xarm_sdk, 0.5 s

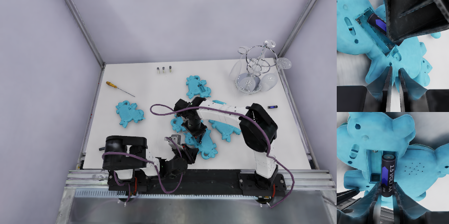R 191 -26 50, -3 -1 -100, 64 -77 -1, 13. L 136 -10 46, 81 -52 -29, -21 -71 67, 8. Camera -152 50 934, 48 8 -87, 4 -100 -6
right.set_servo_cartesian([190.6, -26.4, 49.9, -179.3, 1.9, 39.7])
right.set_gripper_position(126)
left.set_servo_cartesian([135.9, -9.9, 46.1, 113.3, -43.0, 41.0])
left.set_gripper_position(80)

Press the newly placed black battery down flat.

right.set_servo_cartesian([199.6, -20.2, 49.9, -179.4, -0.8, 39.8])
right.set_gripper_position(0)
left.set_servo_cartesian([132.1, 3.7, 19.8, 122.1, -46.8, 33.4])
left.set_gripper_position(86)
